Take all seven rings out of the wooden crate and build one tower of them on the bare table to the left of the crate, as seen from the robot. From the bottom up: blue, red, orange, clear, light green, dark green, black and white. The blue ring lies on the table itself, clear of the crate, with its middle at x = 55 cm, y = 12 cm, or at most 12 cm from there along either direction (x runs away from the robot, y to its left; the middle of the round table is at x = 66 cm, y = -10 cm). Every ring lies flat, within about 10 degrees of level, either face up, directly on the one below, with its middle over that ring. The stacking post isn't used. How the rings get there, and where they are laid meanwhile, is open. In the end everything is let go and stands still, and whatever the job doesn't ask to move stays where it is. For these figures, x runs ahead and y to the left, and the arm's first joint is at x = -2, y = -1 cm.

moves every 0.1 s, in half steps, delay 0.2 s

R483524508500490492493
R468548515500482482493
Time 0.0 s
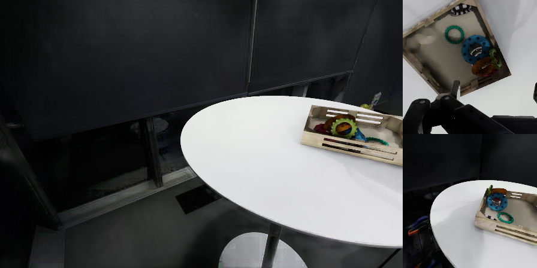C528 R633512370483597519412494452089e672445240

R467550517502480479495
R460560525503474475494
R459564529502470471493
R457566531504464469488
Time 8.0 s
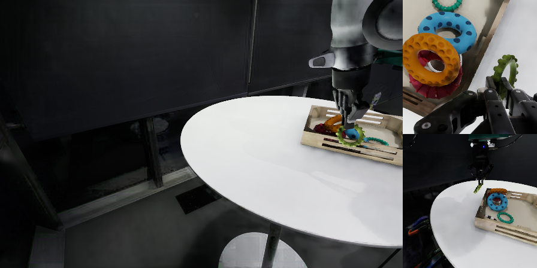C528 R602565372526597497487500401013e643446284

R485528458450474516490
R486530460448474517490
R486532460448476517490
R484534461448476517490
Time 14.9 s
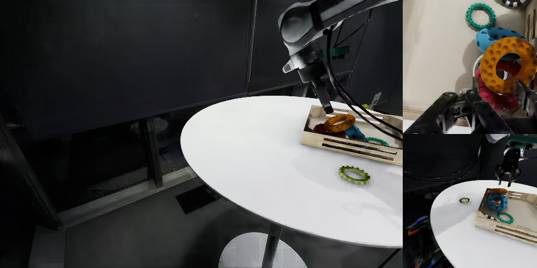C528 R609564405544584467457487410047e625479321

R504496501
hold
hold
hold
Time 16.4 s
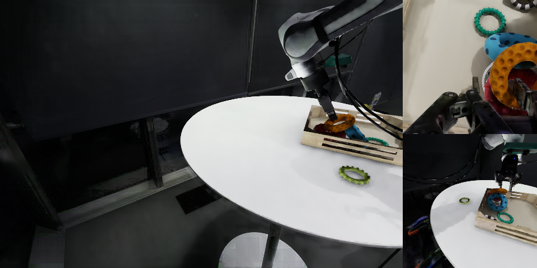C528 R614572404549583473457496410047e625476319

R503500487503498505494
R504498489503498504494
R502500489503498504487
R502502489503498504491
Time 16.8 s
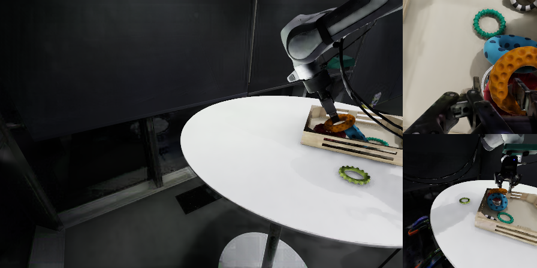C528 R615572404549583473457496410041e626474318

R504502489503498504462
R504502489500498502469
R504502489500500500471
R501504494500500500475
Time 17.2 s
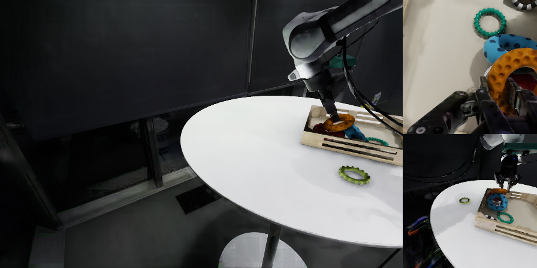C528 R615572403548584475458497409025e627472317

R500504498500500500475
R498504500500500500475
R498490500
R498476502
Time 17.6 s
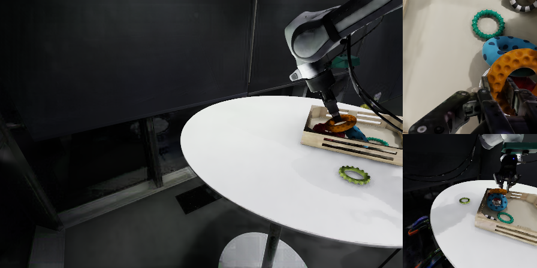C528 R615572402548584475458497409025e627471316

R494444501500502502490
R490416502501504504490
R471384500504512509490
R451362498508520517490
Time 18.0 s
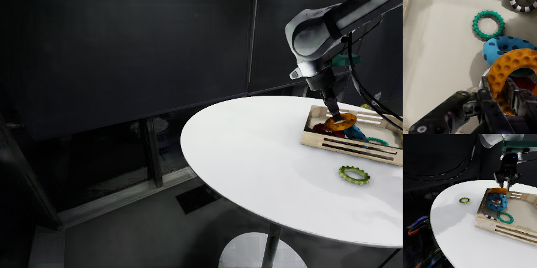C528 R615568403547585476458498409025e628469314

R426380497508524521490
R409406494507524523490
R403434494507524523490
R425466495501518516490
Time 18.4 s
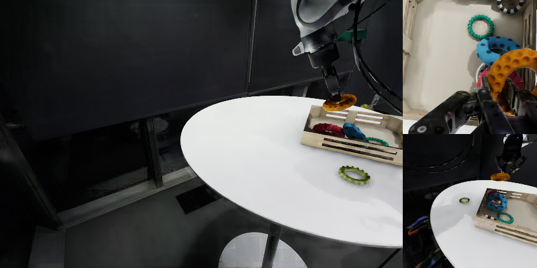C528 R608550403538590479451500413025e629465311

R424488497501518516490
R416500499502520518490
R401508504504522522490
R418508509506516519490
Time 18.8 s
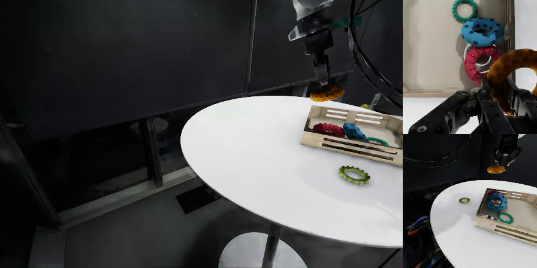C528 R597546402529593479443499418025e629464309

R417522513506516519490
R415536514508518521490
R409550513509522523490
R428544509506516519490
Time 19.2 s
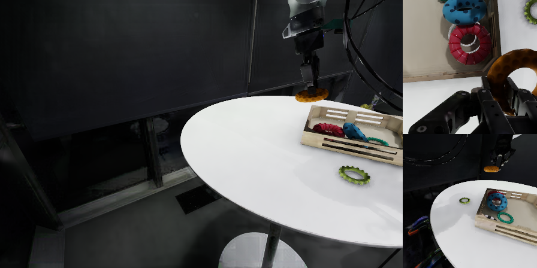C528 R585548402520596482437499423025e628464309

R434552506504516520490
R436560505506518519490
R431570504507520523490
R446556503504516518490
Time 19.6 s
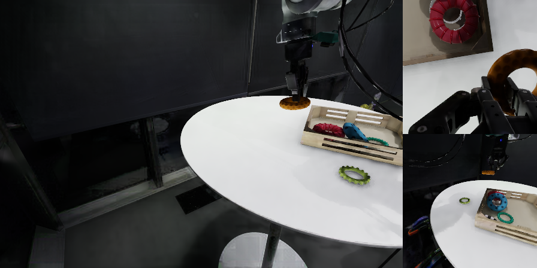C528 R576555403510598486431497428025e627465309

R453564502504516518490
R456570503506516517490
R454582505506518519490
R464566503503514516490
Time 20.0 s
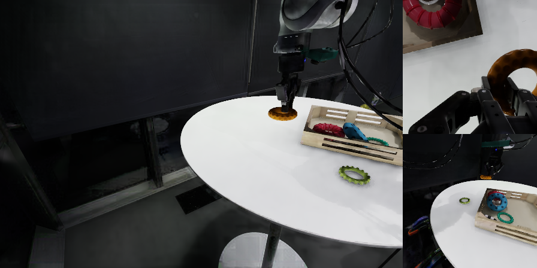C528 R569565403502599490426495433025e626465309

R472566502503512514490
R477562505502510512490
R479558506500508510490
R481550506500506508490
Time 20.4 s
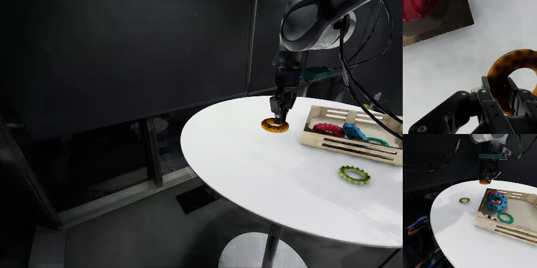C528 R566575403496600493422493437025e625466310

R483542508500504508490
R486536509499504506490
R486532509497502507490
R486528509497502505490
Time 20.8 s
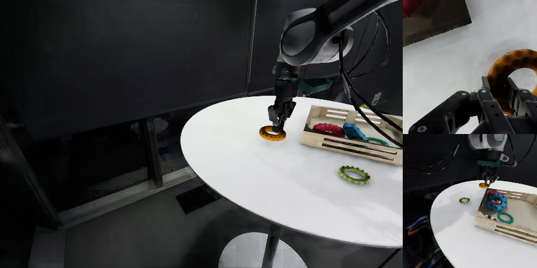C528 R565582403494600495422492439025e625467311

R486524509497502505490
R486524511497502507490
R486524511497502507490
R486524511497502507490
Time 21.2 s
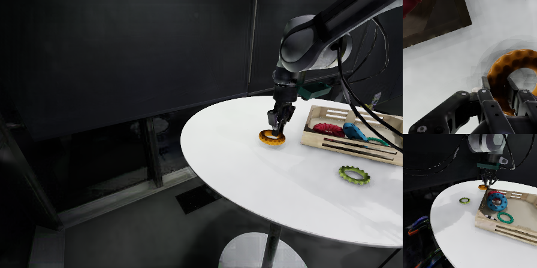C528 R565585402494600494421492439025e624468311

R488520511
R488516511
R488510511
R488508511
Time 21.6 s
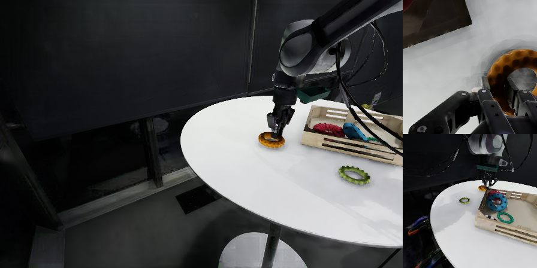C528 R565587402494600494421492439025e624469312

R488508511
R488508511
R490508510
R492508510
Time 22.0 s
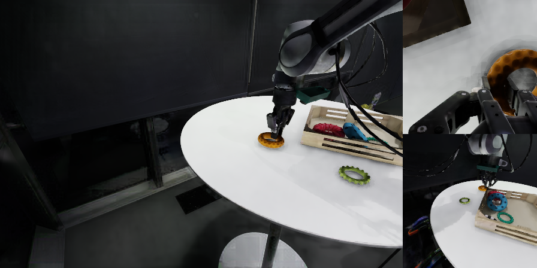C528 R564587402493600494421491440025e624469312

R494508509
R495508507
R499508504
R500506500
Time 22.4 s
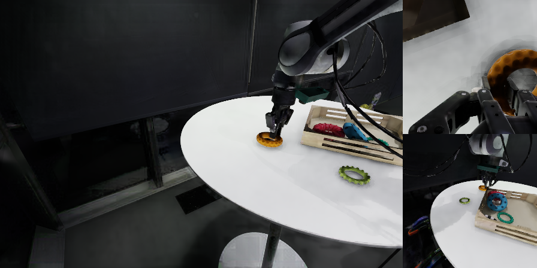C528 R563587404491599494421489440025e624470313

R502506498
R503506495
R503506495
R503506495
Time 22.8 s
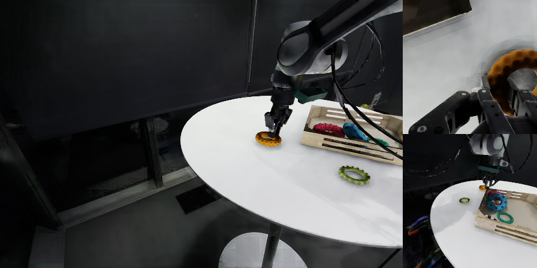C528 R563587404491599494421489440025e623471313

R503506495
R503506495
R503506495
R503506495
R502502498
R500500500
R500498500500500498517
R500498500500500498517
R502498498500500498517
R502494498500500498510
R502462502
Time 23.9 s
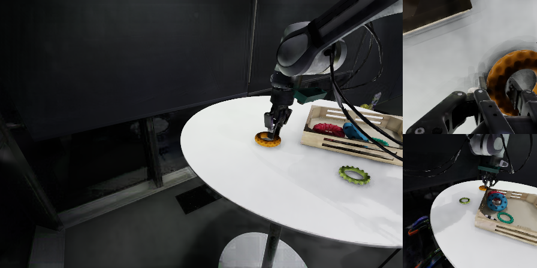C528 R563589404491599493421489440040e623471314

R504438501
R518398498502500502500
R535364493505502503500
R570344481509504506500
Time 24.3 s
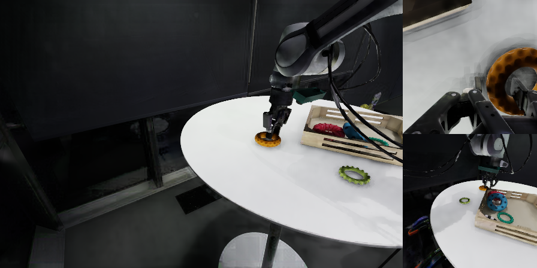C528 R562586406491599494421489439042e624470313

R566374474507502505500
R590382459508502507500
R596410449508502507500
R603424446508504509500
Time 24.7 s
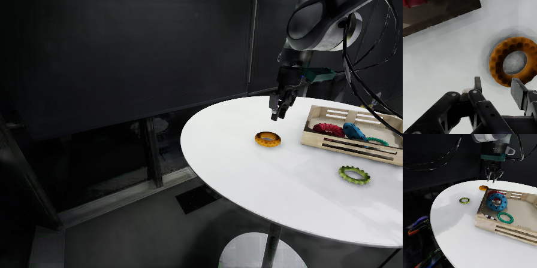C528 R568569408487599499421489440042e630462308

R605432447510504510500
R586446451510504508500
R586456451510504508506
R588462451512504510506
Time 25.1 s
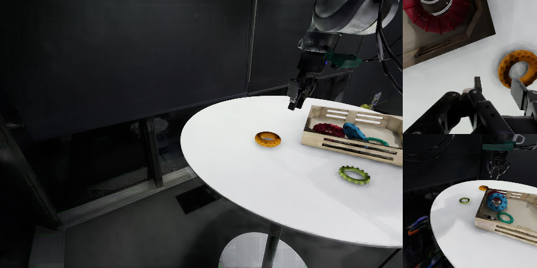C528 R581560405484599501421488440042e637454300

R596464449513504512505
R584468454510502510500
R588472453512502510500
R590476453512504510500
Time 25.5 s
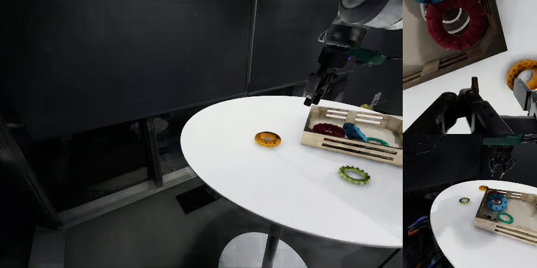C528 R592557402480598506420487441048e643449293

R598482451515504511500
R582484452512504510500
R584490452512504510500
R586494451512504510500
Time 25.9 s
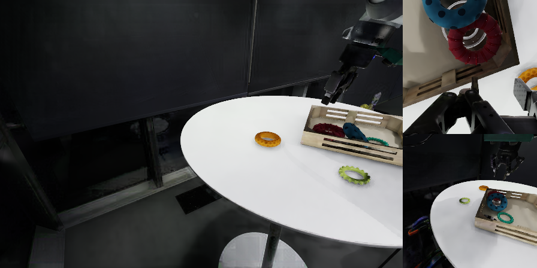C528 R604556400475596510420486441048e649446287

R592500452513502512500
R579498457510502508500
R577508457512502508505
R575516460512504508505
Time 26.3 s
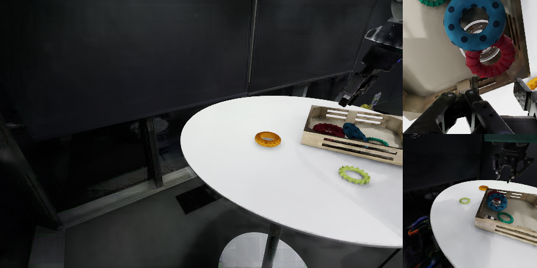C528 R616558397471595514420485442048e653444282

R577524459512504510500
R568522461510504508500
R553526469509502506500
R533528473509502506500
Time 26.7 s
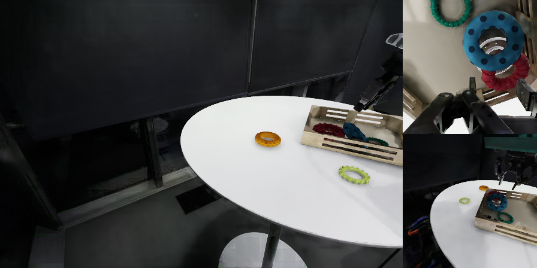C528 R627562394468593518420484442054e655443279

R520528477509502504500
R516530480507502503500
R515528485
R514524487504502501500
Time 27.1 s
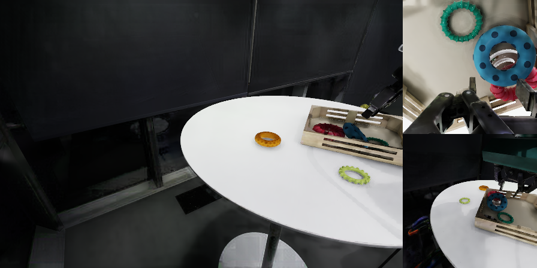C528 R630567393465591521420483442054e655443280

R514520489
R514516489
R516516488504502501500
R516514488
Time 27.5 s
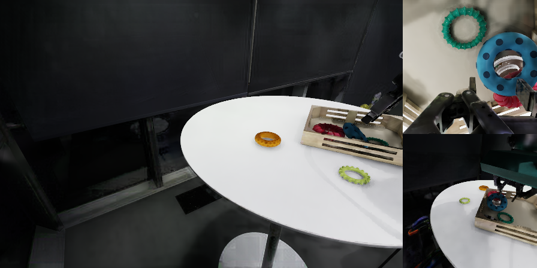C528 R631571392465591522420483442054e655444282

R514510489
R512504487
R510500488
R510496488
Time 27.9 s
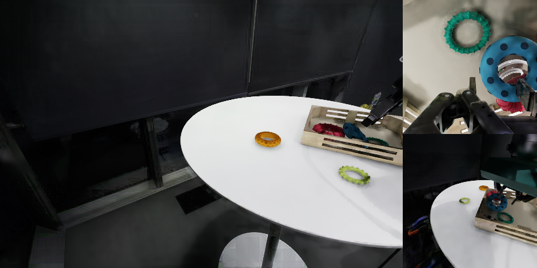C528 R632573393464591523420483442054e654444284

R508496488
R510496488
R508496488
R504494489
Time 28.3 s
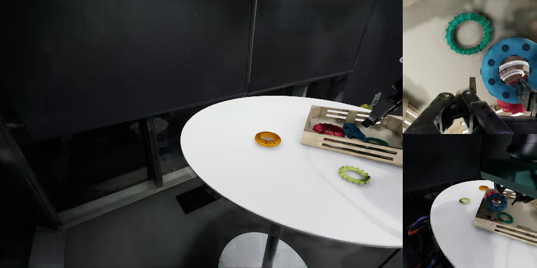C528 R632573393465591523420483443054e654444284

R500490490
R496490493
R495492495
R496496499
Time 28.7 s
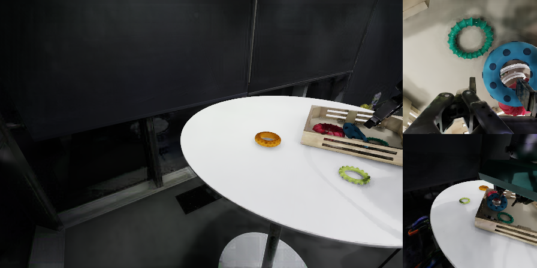C528 R633573391465590524420484443054e655444283

hold
R498504502
R500504502
R500504502
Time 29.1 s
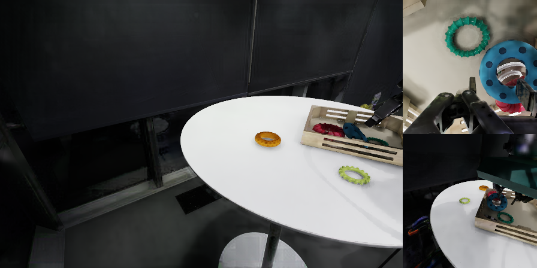C528 R633572391464590524420484443054e655444281

R500504502
R500504502
R500504502
R500504502
R500504502
R496520509501498506500
R491538514503496514500
R487546517502494512500
R486548521502494508500
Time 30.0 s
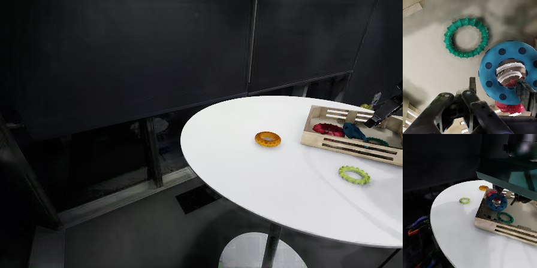C528 R632574391462589525420482443054e654444283

R484542524499494504500
R479536525
R478526523
R480518521
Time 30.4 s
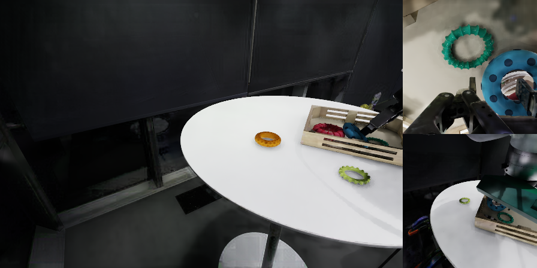C528 R631581392460588524421480442054e652446289

R485510517
R489502517
R493498514502498502492
R492496512502498502492
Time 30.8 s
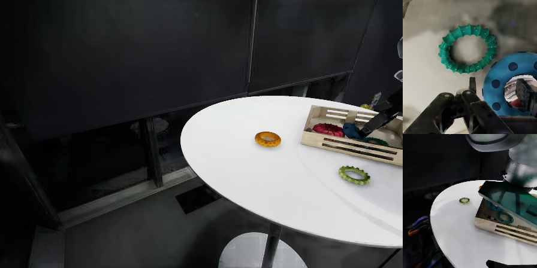C528 R630584393460588523421480442054e651448292

R492496512502498502484
R492496512502498502490
R494498509502498502460
R497500507500498502465
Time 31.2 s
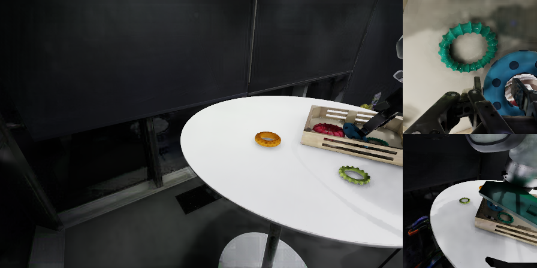C528 R629583393459588524422480441035e651448293

R503502504500500502467
R504500501500500502472
R504500499500500500472
R502500498500500500472
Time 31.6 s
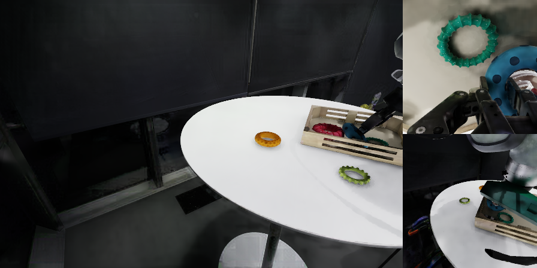C528 R629583394459588524422480441029e651448293

R502488502
R503476505
R507452513
R510430516
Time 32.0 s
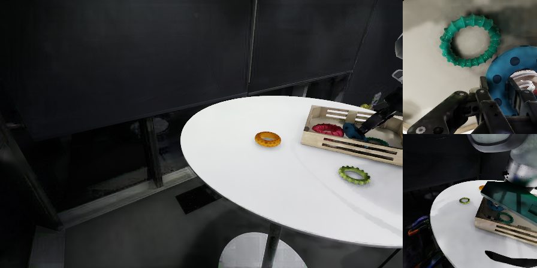C528 R629583395459588525422480441029e651448293

R499394515492500493490
R486364511487502488490
R453354491484502483490
R423358473481504479490
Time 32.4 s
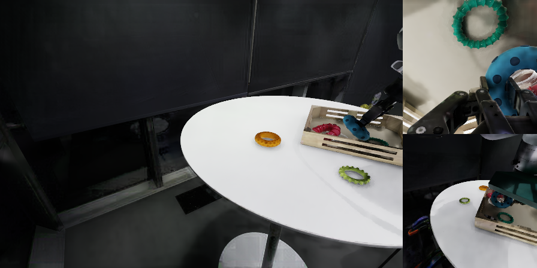C528 R630573400462590523422483440029e652446289

R407392456483504477490
R405426446483506477490
R411452445483506477490
R444474457486506482490
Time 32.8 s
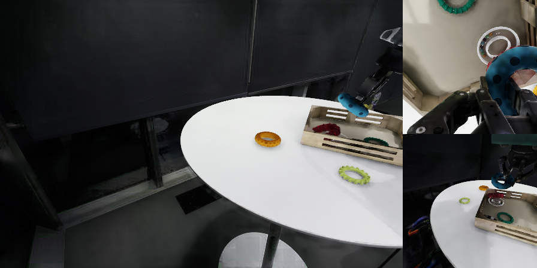C528 R618555397472594517421487440028e654444281

R447486460488506482490
R444492458488506480490
R433494451485506477490
R443494461488504480490
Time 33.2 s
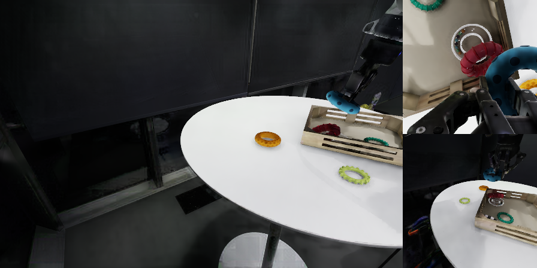C528 R608553392479597511420490441028e652443278

R441502463490504480490
R442514465489506478490
R435522461486506474490
R449518472489506478490
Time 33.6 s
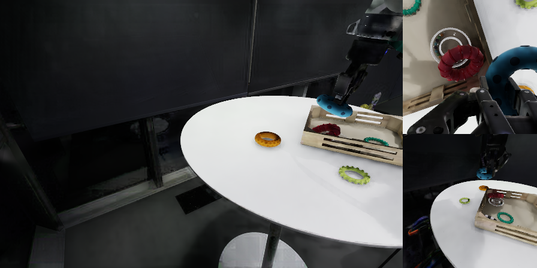C528 R598554385487599506419493441028e649443279

R450528474489504478490
R452536475491506475490
R447546470488506474490
R459534478494506479490
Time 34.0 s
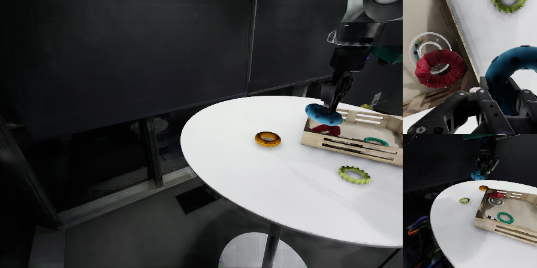C528 R589558380496600500419496441028e644445283

R461544481494504479490
R470554484493504477490
R470566482493506475490
R477550486496506478490
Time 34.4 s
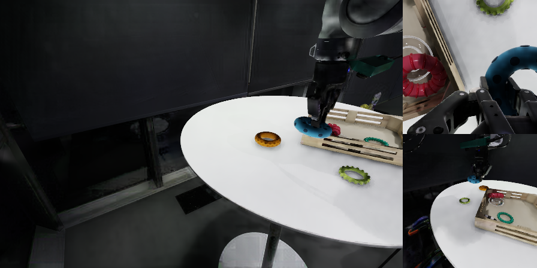C528 R581566376503600495419499441028e639448288

R482552492496504482490
R491548498499504484490
R498544500499504486490
R498534500501504487490
